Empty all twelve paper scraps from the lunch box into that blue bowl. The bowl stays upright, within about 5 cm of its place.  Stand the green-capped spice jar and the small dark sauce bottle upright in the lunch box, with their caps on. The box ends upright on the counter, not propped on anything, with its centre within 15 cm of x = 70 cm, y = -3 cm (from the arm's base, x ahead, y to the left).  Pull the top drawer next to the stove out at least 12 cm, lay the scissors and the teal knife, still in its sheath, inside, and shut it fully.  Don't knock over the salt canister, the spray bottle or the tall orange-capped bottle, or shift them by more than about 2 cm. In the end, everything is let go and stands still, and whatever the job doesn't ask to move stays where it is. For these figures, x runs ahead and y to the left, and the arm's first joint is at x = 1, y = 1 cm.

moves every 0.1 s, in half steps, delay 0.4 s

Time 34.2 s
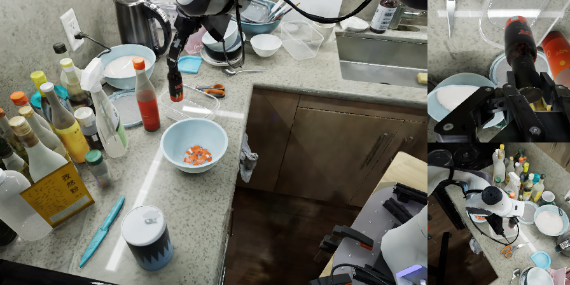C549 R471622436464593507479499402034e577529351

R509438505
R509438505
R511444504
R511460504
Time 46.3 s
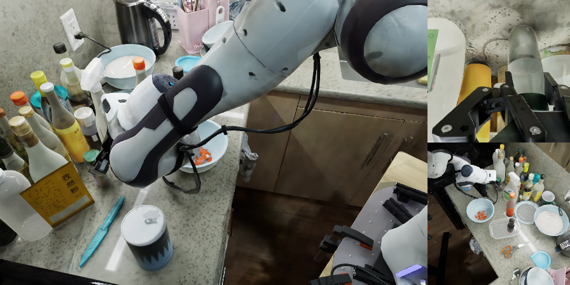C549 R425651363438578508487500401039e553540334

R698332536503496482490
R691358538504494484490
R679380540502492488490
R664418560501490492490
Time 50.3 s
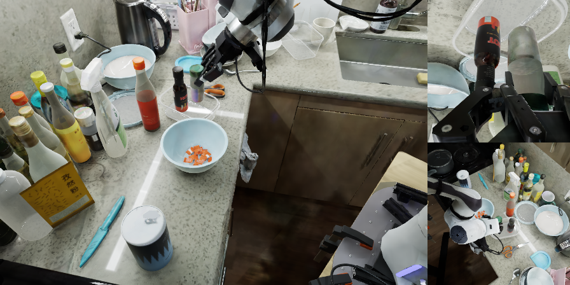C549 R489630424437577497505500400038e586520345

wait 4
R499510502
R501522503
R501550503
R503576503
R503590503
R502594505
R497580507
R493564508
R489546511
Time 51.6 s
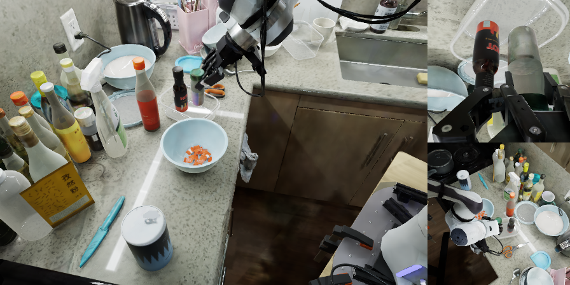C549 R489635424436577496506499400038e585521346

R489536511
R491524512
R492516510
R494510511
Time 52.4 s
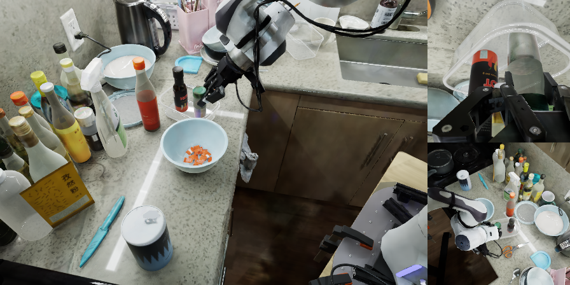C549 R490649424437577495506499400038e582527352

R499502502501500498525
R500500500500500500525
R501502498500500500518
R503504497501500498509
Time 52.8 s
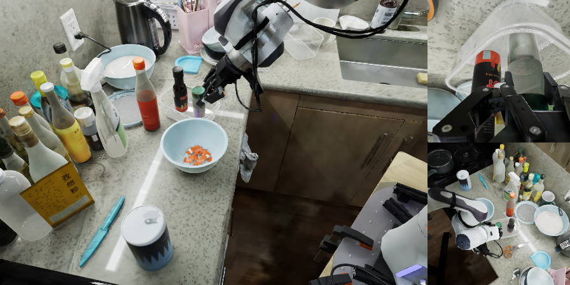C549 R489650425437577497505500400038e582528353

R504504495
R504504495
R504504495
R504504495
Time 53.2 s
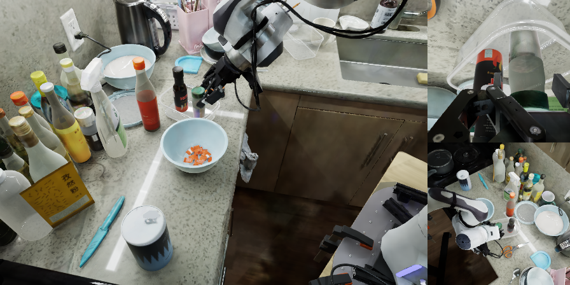C549 R489650425437577497505500400064e582528353

R504504495
R504502495
R501500496
hold
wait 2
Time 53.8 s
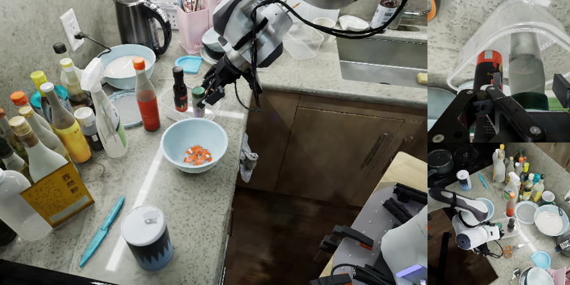C549 R489650425437578497505500400063e582528353

R517480500
R532460499
R565424497
R595390493
R604390469494500500460
R600404444489500500460
R596436397483500500460
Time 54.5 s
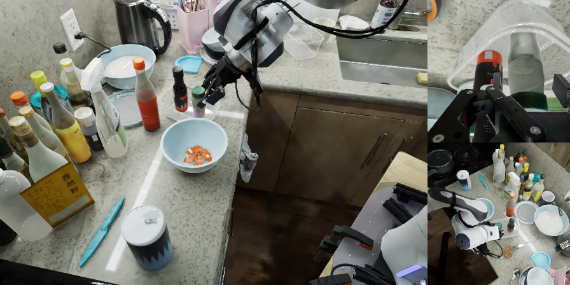C549 R491648426437578498504501400063e584525351

R593464362479500499460
R602474331477502498460
R613470314475504499468
R615464308475504503477
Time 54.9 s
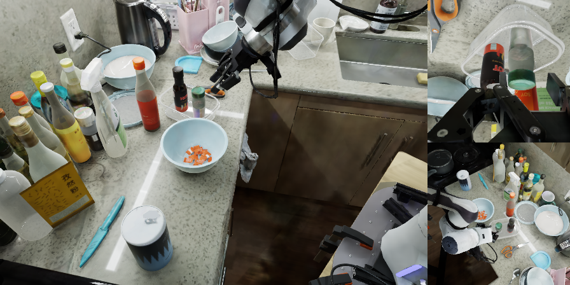C549 R503635423437578499504502400042e591517342

R615462308474504505486
R601482312473504509495
R587502315472504513500
R561536322470504518500
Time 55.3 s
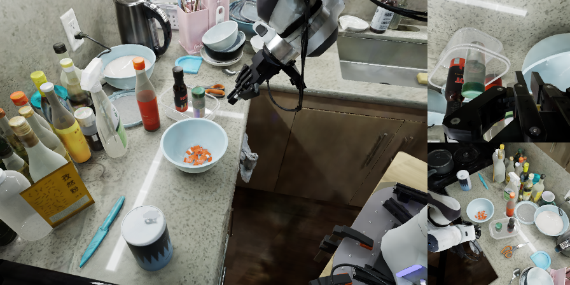C549 R515635404439579492505494400010e598511329

R541564329470500523500
R516590344469498525500
R498606358469496527500
R477614369472496528500
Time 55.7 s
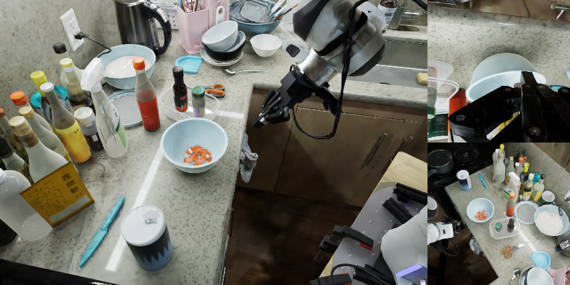C549 R530637378438577483504482402000e607506313

R462622379477498528500
R444616383487500529500
R430608380496500528500
R416588389505500527500
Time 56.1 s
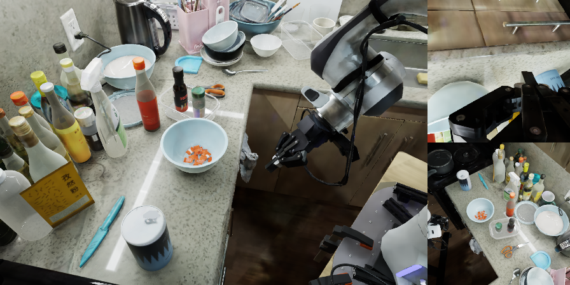C549 R535650353431567472508469405000e606507315

R407570401512502526500
R408548427515504523500
R417532449518504520500
R429520467517502517500e387534391
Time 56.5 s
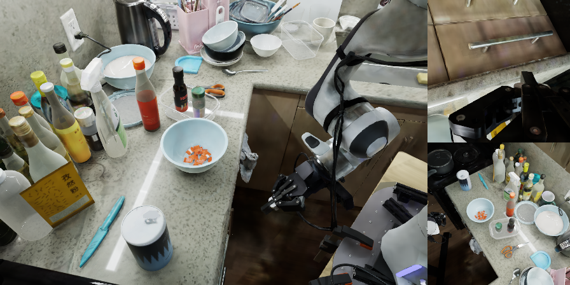C549 R529668330423556469513465407000e589514332

R436510478517502517500e410528387
R442506483516502515500
R451508488512502513500
R467500509507504511500
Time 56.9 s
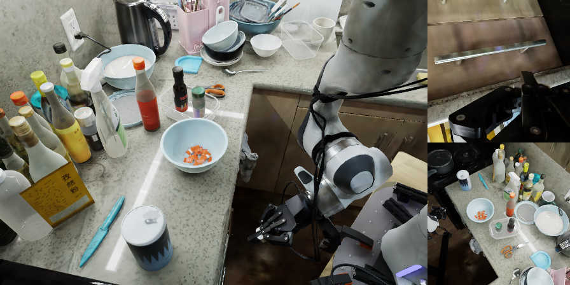C549 R521674319419552472514471405000e574521333

R481494529503504508500
R485492535502506507500e487508482
R484488532502504507500e491506484
R481488516499502508500
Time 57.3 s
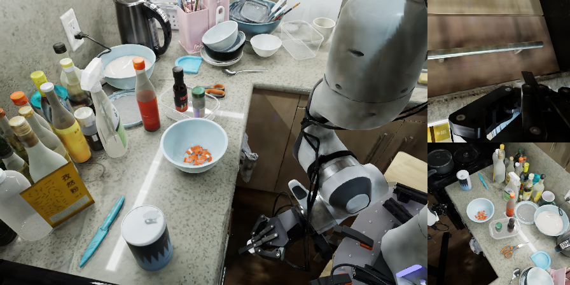C549 R516676313418551474516477404000e564524319

R482490504495502507500
R483490504495502507500
R483490506495502507500
R486492508496502505500
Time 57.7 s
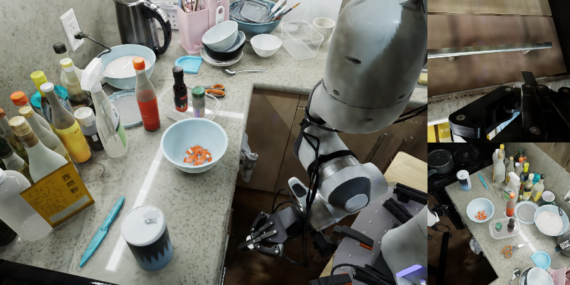C549 R516677316418552477514480403000e563525317

R490496505
R493498502
R494500500
hold
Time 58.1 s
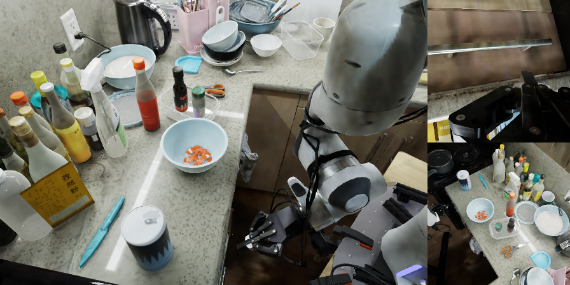C549 R515676317416550477515479403000e563525316

hold
hold
hold
hold
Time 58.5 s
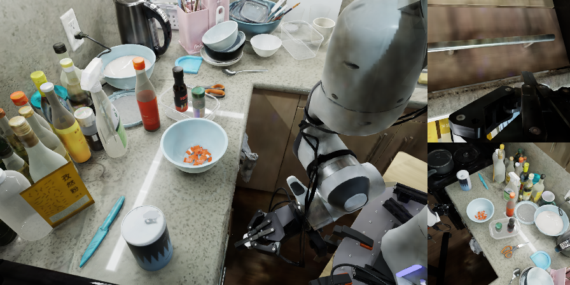C549 R514675317416549477514478403000e562525316

hold
hold
hold
R495508502
R485518505
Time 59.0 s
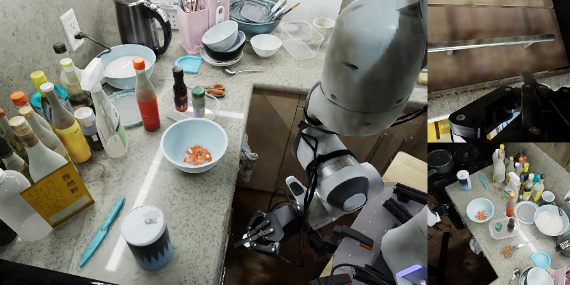C549 R514675317416549476515478404000e562526315

R469536508
R456552509e437558468
R450558507e432566459
R451562505
R454558504
R458550510
R463538514e461548462
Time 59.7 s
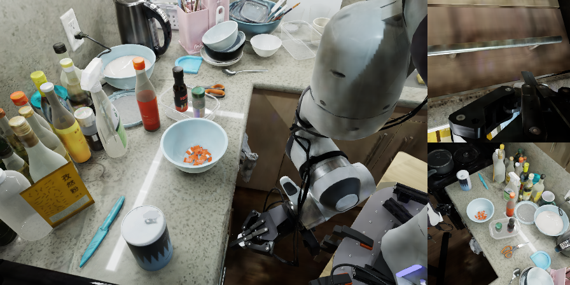C549 R510678318416548476515478404000e558529315

R470528512e468540460
R480520507
R489512502
R492506503
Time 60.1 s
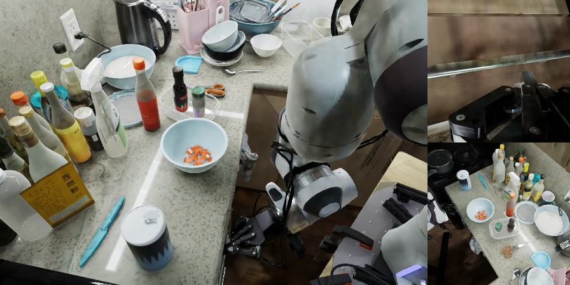C549 R504685318417549474516478404000e551536310

R495502507501506503500
R502502507501506498500
R507502505499506491500
R513504500497504484500
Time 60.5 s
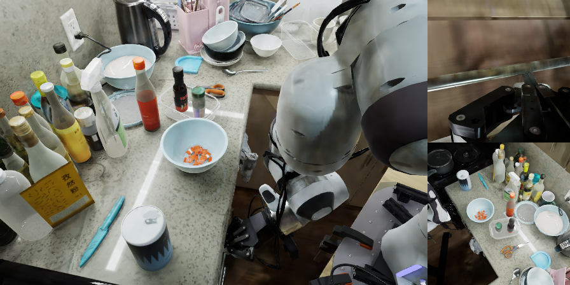C549 R501688319417549474517478404000e548540306

R520506499497502475500e523472472
R527506495497502469500e531462473
R535506492497500463500
R545506489496498460500
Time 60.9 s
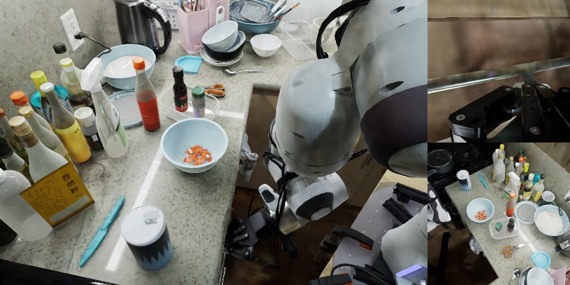C549 R501688319417550475515477404000e548540306

R554506486495498456500
R561508487494498453500
R566508484494500453500
R572508484496500449500
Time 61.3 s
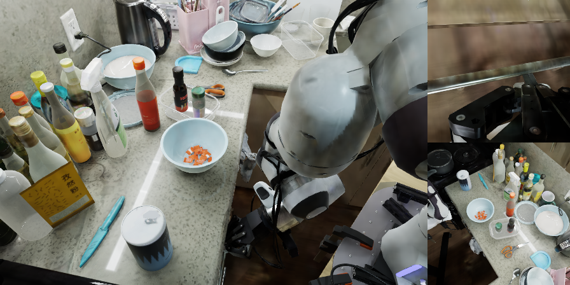C549 R501689320423558474511473404000e551537302

R577510482498502448500
R591510479502502445500
R603510477506504445500
R619510474508504450500
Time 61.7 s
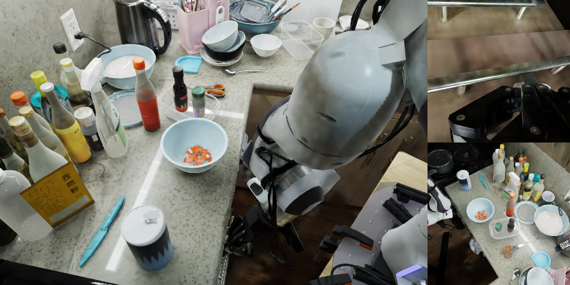C549 R506689319437572472504467406000e556531301

R630508472509504454500
R640506469510502463500
R648504466509500469500
R642500468509500476500
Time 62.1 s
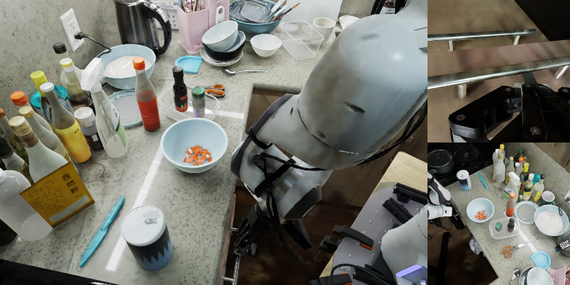C549 R513690317452584473495467406000e559528300

R635498470510502480500
R611496473508500484500
R589492478507498488500
R563490485505496491500
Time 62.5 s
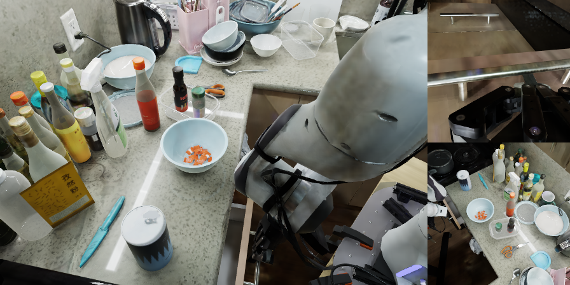C549 R526692315465591477488472405000e562526297

R545488489504496495500
R533488491503496497500
R531488492505496498500
R531488492505496498500
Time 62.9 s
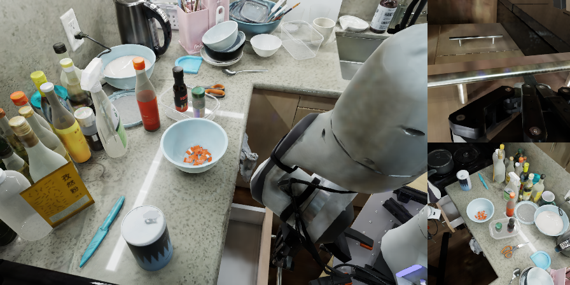C549 R538693312471593480484475405000e564524295

R531488492503496497500
R528488494
R522490493
R512494496
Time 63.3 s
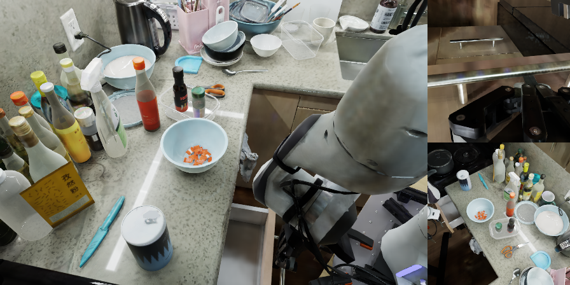C549 R539693312471594480484475404000e565524295

R503496499
R497500503
R492502503
R492502503
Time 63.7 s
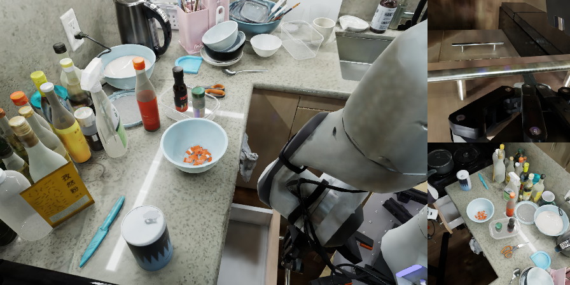C549 R543691311473594481486476404000e567523296

R492504505
R492504503
R492502503
R492502503
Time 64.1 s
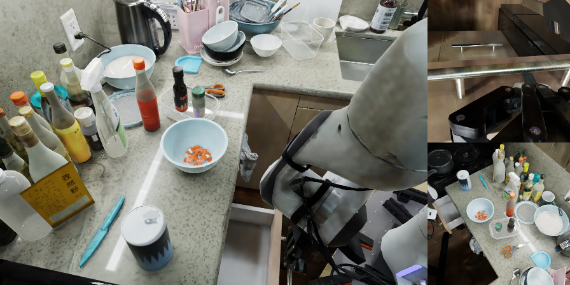C549 R543691310473594481486476404000e568522296

R492502503
R492502503
R500480506
R507458511
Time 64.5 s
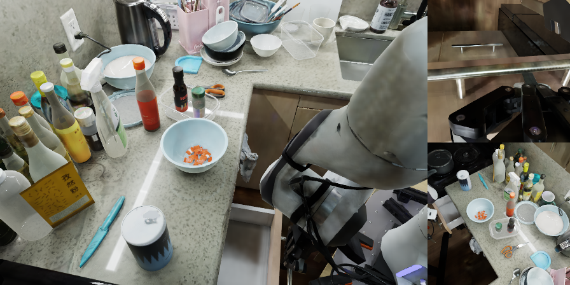C549 R544691310473594481485476404000e568522297

R518412520
R529368524
R521362523498498506500
R508370514496496511500
R481400512497484514540
R460428515500474513540
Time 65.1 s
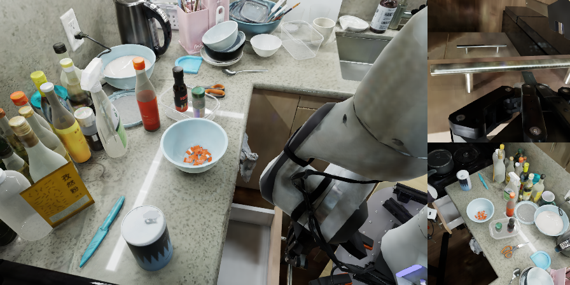C549 R546686314476596484487480403000e575517301

R436440529504462512540
R420444542508454512536
R412438552513448511527
R406432556514446514518
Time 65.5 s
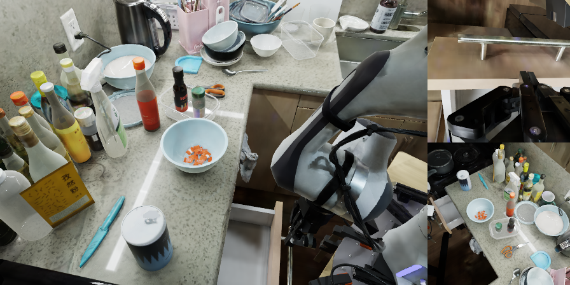C549 R544671318474595484494482402008e593509309

R402424557514444514510
R400422556514440514500
R387420556513434511500
R373422555514428509500
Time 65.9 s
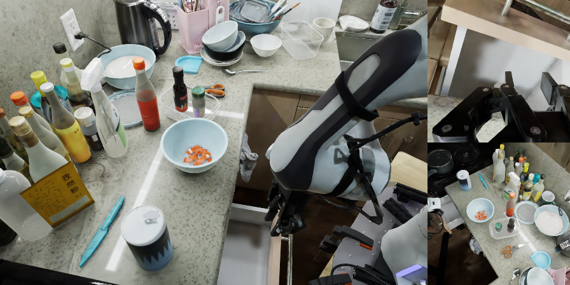C549 R533663326473595483522489403042e601507314

R351438544513428505500
R337458537515430499500
R327494522515438493500
R320524511516446487500
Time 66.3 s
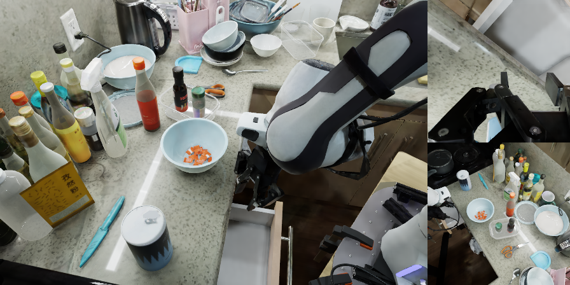C549 R513649338469594485556505417048e604507316

R316552495515454482500
R311566480516458480500
R314572471514462480500
R318572468514466480500e324612479
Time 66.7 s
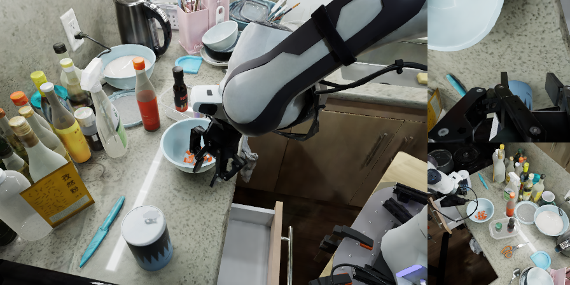C549 R492638343468593483576514436048e596509315

R335566472512470481500e349612488
R350558478509474482500
R381548487506480485500
R407540493506486485500
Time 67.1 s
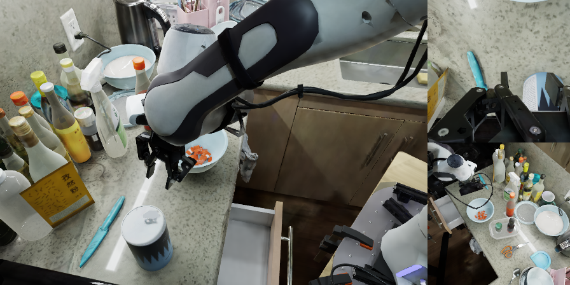C549 R465642342475595484587516453048e573518311

R439532492503490486500
R463526490502494488500
R492520488500500489500
R516518487498504489500
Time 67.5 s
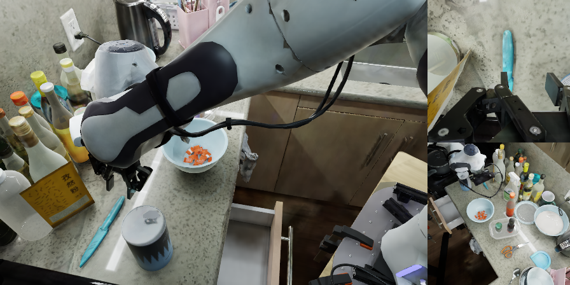C549 R442648339480597487594515468048e556531310

R523516485498504489500
R522516482498504489500
R522516481498502489500
R521516478498502489500
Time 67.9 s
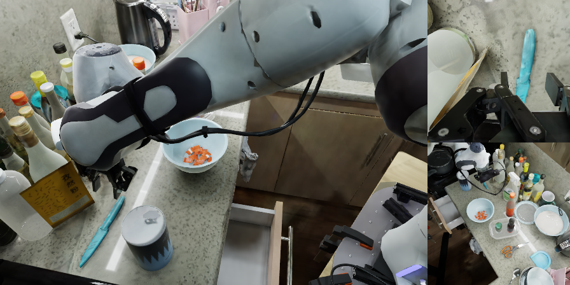C549 R437649340480597488594515470048e551536311

R521516478498502489500
R521516478498502489500
R517514483499502491500
R511510487500502494500
R507506494
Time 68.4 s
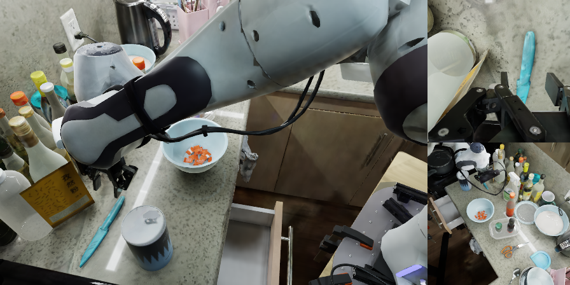C549 R438649340481597487594514470048e551536311

R503502497
hold
hold
hold
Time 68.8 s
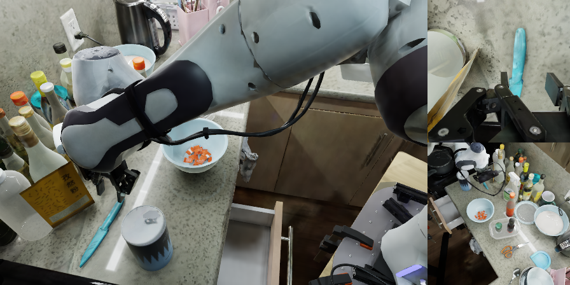C549 R440650338484598486594511469048e551536311

hold
hold
hold
hold
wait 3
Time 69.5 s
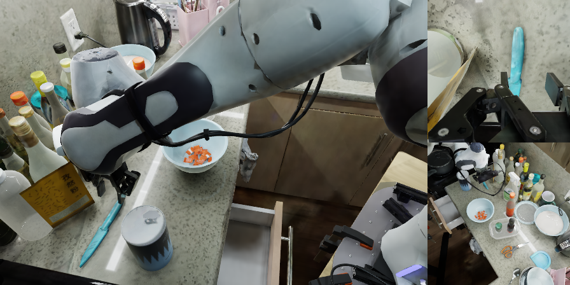C549 R440650338485598487594510469048e551536310

R498516499
R496530500
R491556496
R482578496
R475582493
R467576490498500506500
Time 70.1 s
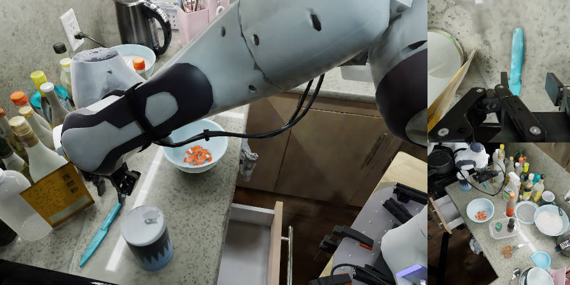C549 R440651338485598487594510469048e551536310

R463560490497500507500
R462542492496500509500
R463524495496500509500
R469512497496500509500
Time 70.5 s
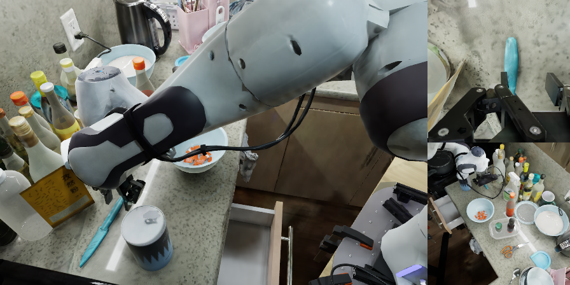C549 R442662338489599488595507468048e548540310

R471506498495500509500
R473502498495500509500
R473500498495500509500
R475502499495500509500
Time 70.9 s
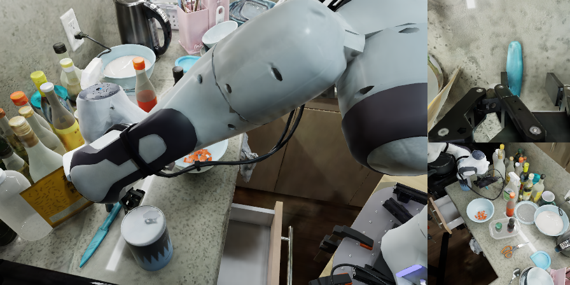C549 R441667337489599489595507468048e545544309

R478504500497498507460
R485504501498498506460
R491504501499498504460
R496502499499498502464
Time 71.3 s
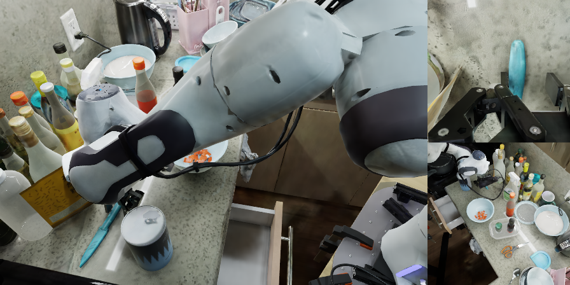C549 R439667336487598488594508468048e545545309

R501502498500498500473
R503502499501500498480
R503502499501500498480
R503502499501500498480
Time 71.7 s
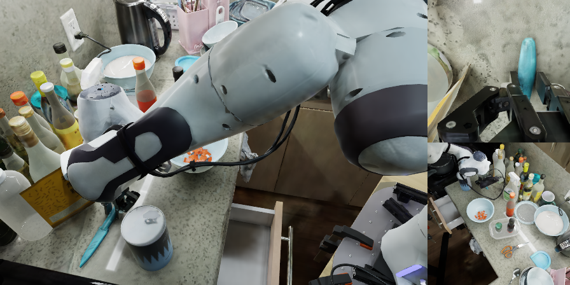C549 R437668337485598487594510468023e544546310

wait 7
R504478500
R506454500501502498490
R522414504499510497490
R539374510496520494490
R569364520493534491490
R600372525490546488490
R636378530485560484490
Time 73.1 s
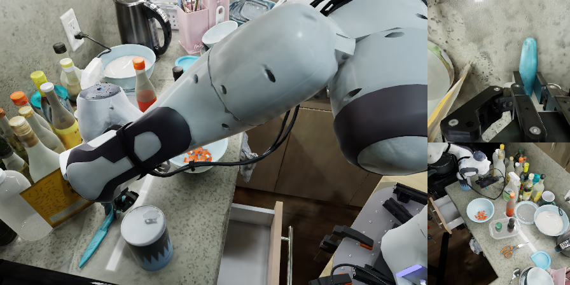C549 R437667337484598487594511469020e545545310

R661384533482572480490
R682376528481580478490
R697370523481586476490
R709384502484586475490
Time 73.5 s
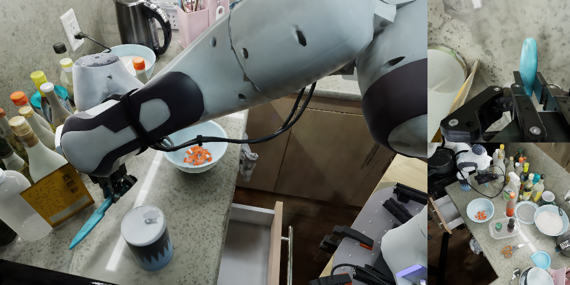C549 R441652341485598487588507453020e551537310

R718402484486584474490
R725442454492578471490
R725476435497572469490
R722510417502564467490
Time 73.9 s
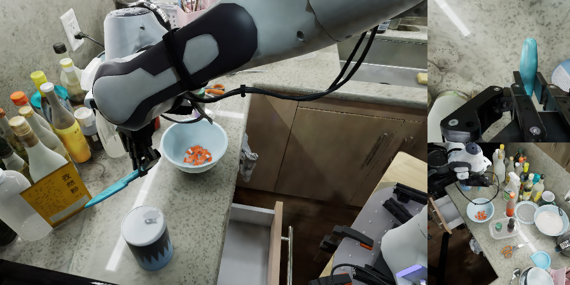C549 R461637349490599486563495423020e565523311

R716530408505558465490
R707542405506552466490
R698544406508548467490
R686538414508546469490e612486508
